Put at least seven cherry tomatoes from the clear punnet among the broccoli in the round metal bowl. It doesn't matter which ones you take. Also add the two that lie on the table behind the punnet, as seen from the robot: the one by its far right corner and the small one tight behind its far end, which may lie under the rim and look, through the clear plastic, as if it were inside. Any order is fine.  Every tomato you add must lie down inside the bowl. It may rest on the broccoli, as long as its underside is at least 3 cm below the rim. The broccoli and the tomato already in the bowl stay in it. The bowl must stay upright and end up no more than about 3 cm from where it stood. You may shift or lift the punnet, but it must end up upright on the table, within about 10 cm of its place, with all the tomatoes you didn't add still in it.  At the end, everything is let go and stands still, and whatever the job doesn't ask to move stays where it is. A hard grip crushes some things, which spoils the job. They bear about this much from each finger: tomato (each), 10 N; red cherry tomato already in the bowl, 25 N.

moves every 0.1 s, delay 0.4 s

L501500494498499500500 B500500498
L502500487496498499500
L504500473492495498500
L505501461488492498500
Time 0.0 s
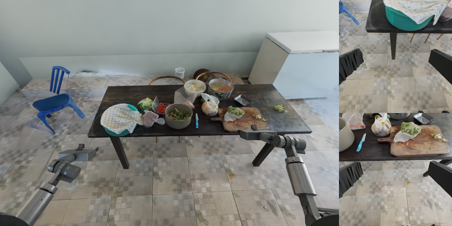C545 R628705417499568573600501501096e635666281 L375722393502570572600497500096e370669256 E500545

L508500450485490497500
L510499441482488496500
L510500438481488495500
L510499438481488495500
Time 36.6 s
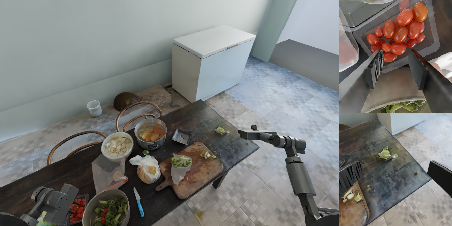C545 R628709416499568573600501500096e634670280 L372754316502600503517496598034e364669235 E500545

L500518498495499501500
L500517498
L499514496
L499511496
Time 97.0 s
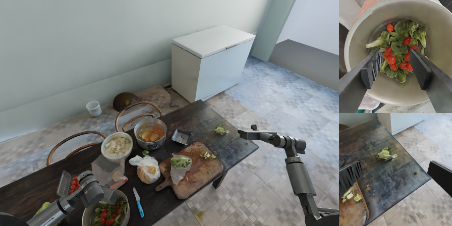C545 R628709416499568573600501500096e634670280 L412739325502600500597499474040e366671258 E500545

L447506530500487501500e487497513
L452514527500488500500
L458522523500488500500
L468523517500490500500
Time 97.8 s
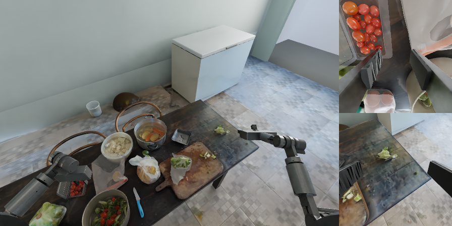C545 R628709416499568573600501500096e634670280 L371748348501600501599499512040e353669268 E500545

hold
hold
hold
L500504501500499500487
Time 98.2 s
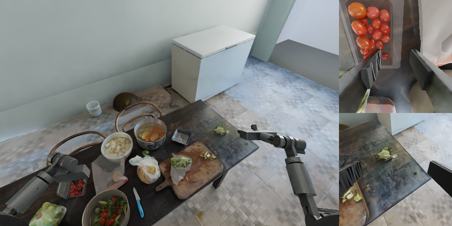C545 R628709416499568573600501500096e634670280 L367752350501600501599499516040e353669270 E500545

L501509501500499500487
L502515502
L502520502
L501519501
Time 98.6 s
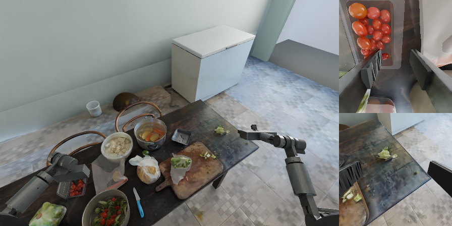C545 R628709416499568573600501500096e634670280 L367753351501600501599499517031e353669271 E500545

L501516500500501501500
L500513500
L500510500
L500506500
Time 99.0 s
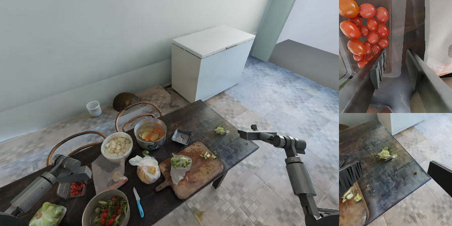C545 R628709416499568573600501500096e634670280 L367761351501600501598498517028e355669272 E500545

L501504500
L501502500
hold
hold
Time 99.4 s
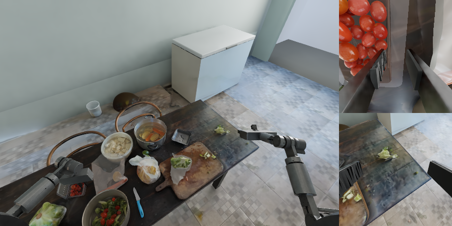C545 R628709416499568573600501500096e634670280 L367765351501600501599499517028e356669273 E500545

hold
L500500500500500500495
L500500500500500500495
L500500500500500500493
L500500500500500500493
L500500500500500500493
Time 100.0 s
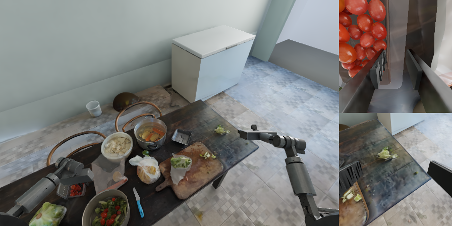C545 R628709416499568573600501500096e634670280 L367766351501600501599499517025e356669273 E500545

L500500500500500500493
L500500500500500500493
L500500500500500500495
L500500500500500500495
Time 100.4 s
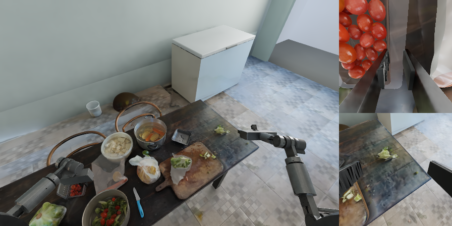C545 R628709416499568573600501500096e634670280 L367766352501600501599499517018e356669273 E500545

L500500500500500500507
hold
L501500499
L502500498
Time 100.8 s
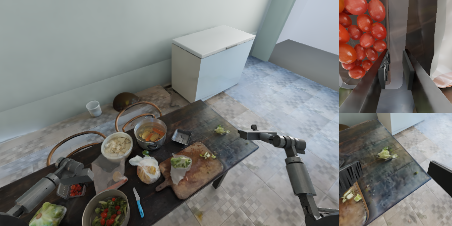C545 R628709416499568573600501500096e634670280 L367766352501600501599499517018e356669273 E500545

L505500495500498500500
L508499492
L511499489500498500500
L513500487500497500500
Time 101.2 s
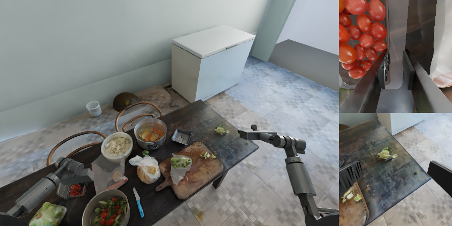C545 R628709416499568573600501500096e634670280 L368766351501600501599499516018e357669272 E500545

L515500484500497499500
L517500481500497499500
L515501478500497500500
L514501477
